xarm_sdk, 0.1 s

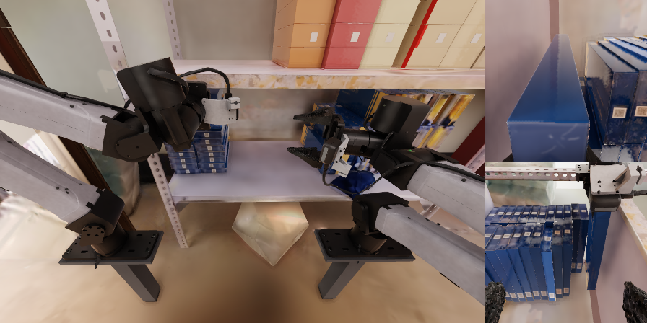R 140 -137 245, 30 95 0, 0 0 100, 84. L 214 93 317, 100 -5 5, 5 2 -100, 20. Camera -236 -4 426, 82 -1 -57, -1 -100 0
right.set_servo_cartesian([139.5, -137.3, 245.3, 90.1, 0.2, 162.5])
right.set_gripper_position(760)
left.set_servo_cartesian([213.5, 93.1, 317.2, -87.3, 1.4, -92.7])
left.set_gripper_position(183)

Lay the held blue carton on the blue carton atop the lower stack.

right.set_servo_cartesian([139.6, -137.3, 245.3, 90.1, 0.1, 162.5])
right.set_gripper_position(762)
left.set_servo_cartesian([228.4, 101.1, 286.1, -88.8, 1.4, -91.1])
left.set_gripper_position(0)
